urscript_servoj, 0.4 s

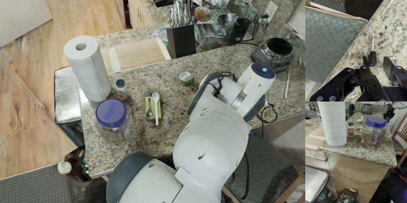R joints -2 17 -6 -106 3 122 -4, 617 -79 37, -1 1 -100, 12 99 1, 30. Camera 134 -2 804, 46 27 -84, 51 -86 0
servoj([-0.0301, 0.2933, -0.1083, -1.8575, 0.0586, 2.1331, -0.0676])
rq_move(169)

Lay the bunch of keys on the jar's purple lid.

servoj([-0.0288, 0.3003, -0.1066, -1.8979, 0.0567, 2.1986, -0.0663])
rq_move(171)
